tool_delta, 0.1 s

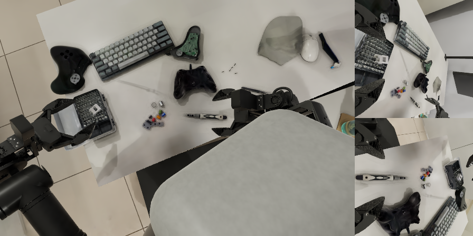R 114 788 140, -64 77 3, 5 0 100, 92. L -284 735 145, 62 49 61, 70 0 -72, 92. Camera 833, 0 99 16, 100 0 0

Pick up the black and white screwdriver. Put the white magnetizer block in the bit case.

R500500500500500500500 L500500500500500500500
